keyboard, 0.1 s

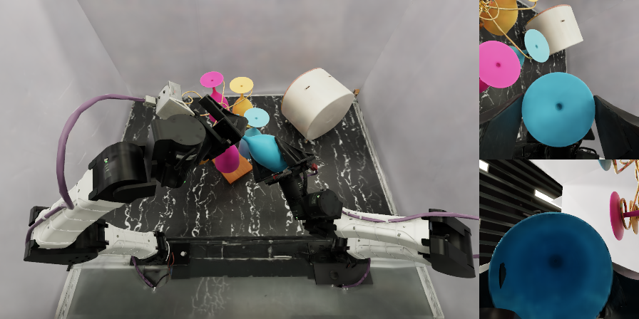R 55 478 316, -37 -37 85, -66 75 4, 79. L -33 400 319, 35 28 89, 68 -74 -3, 75. Camera 852, -2 86 51, 100 3 0

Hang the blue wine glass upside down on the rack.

R> x5 L> a1 x19
